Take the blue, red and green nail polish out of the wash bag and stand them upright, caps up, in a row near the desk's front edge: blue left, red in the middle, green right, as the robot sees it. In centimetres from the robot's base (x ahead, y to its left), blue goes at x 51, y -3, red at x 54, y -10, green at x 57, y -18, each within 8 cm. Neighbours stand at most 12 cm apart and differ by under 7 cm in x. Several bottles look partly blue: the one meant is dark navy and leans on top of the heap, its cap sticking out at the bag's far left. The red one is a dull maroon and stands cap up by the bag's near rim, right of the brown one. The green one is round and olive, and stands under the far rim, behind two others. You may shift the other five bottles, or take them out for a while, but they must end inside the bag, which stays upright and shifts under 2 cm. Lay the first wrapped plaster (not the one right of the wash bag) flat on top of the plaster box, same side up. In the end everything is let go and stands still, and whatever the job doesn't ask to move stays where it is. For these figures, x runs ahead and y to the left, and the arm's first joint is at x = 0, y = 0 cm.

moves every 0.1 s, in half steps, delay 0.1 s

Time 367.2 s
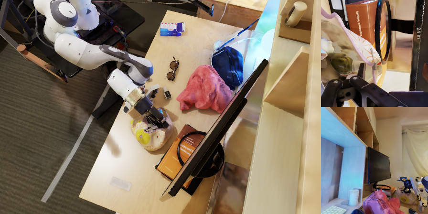C563 R507751350571528435519404478087e393689448

R487498508
R490498507
R492498504
R493498502
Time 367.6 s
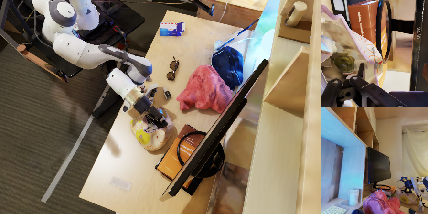C563 R506751351571528435518404478087e392689447

R493498500
R493498500
R494498501
hold
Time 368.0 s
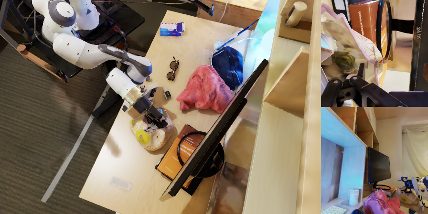C563 R505751352570528435519404479087e391689447

hold
hold
hold
hold
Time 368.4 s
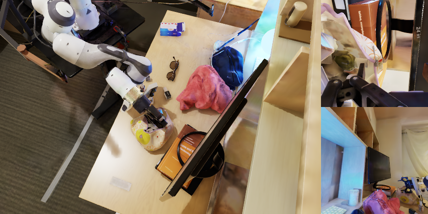C563 R505750352570528435519404479087e391688447

R501502498
hold
R501504498
R501504498
R501506498
R501506498
R501508498
R501508498
R501510498
R501510498
R501512498
R501512498
R501514498
R501516498
R501516498
R501518498
R501518498
R501518498
R499516502
R496516505
R494514508
R490514510
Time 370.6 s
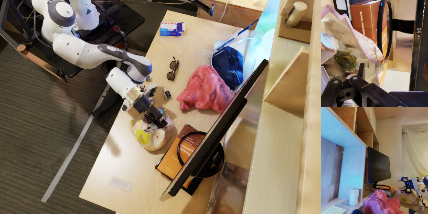C563 R505751352570528435520404479087e390689448

R488516513
R485516516
R489516514
R500500500500500500500
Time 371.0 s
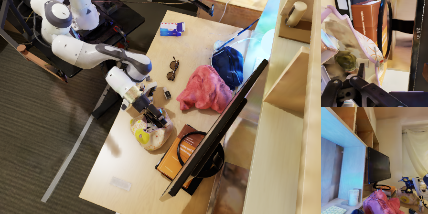C563 R504751353570528435520404480087e388691448

R500500500
hold
hold
hold
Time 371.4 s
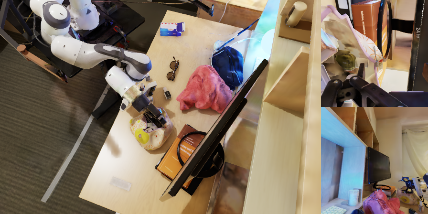C563 R504750353570528434520404480087e387692448

Re503498500
R507498498
R511494496
R514496488504504505500
R516500482504506511500
R518500476505510516500
R518496469504510518500
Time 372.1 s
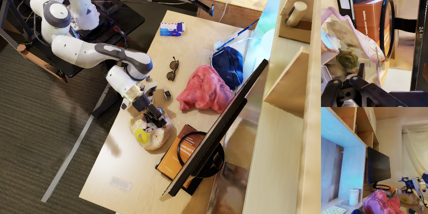C563 R504752353568532434522405477087e388690448

R518492466503512520500
R515490464501512518500
R511492466500510517500
R507492463498510519500
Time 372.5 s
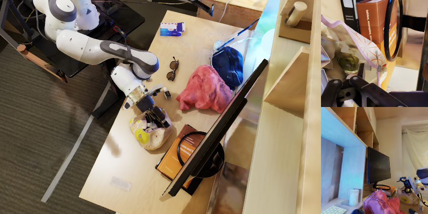C563 R506753351563540433528408472087e396684447

R505492464498512519500e585442513
R505490464498510516500
R505482469497508510500
R506478472496506505500
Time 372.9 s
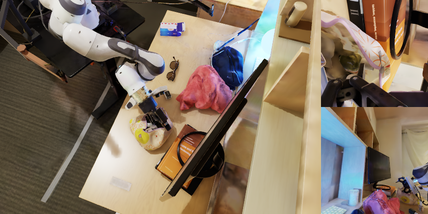C563 R507755349557546432535411470087e404679448

R501480476
R498484479
R499488482
R502486484
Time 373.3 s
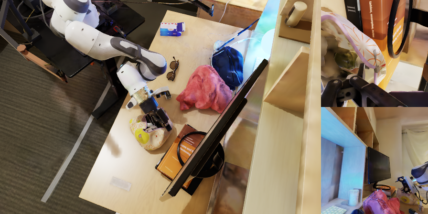C563 R507754348555546430536412470087e406677449

R505486486
R509488492
R508494496
R506500499
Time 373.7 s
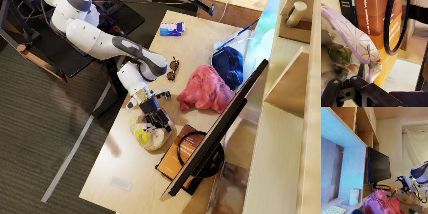C563 R507752346554545429535411470087e408676449

R502506501
R499508502
R498508503
R499506502
